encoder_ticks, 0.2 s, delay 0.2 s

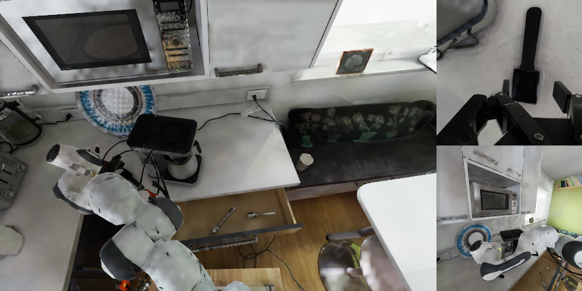R joints 39 44 13 -72 -30 108 5, 545 486 72, 20 -28 -94, -78 54 -32, 58. Camera 110 -3 1000, 55 0 -84, 0 -100 0
2495,2544,2195,1232,1701,3275,2109,58

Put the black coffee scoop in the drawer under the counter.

2517,2740,2186,1544,1740,3099,2010,62
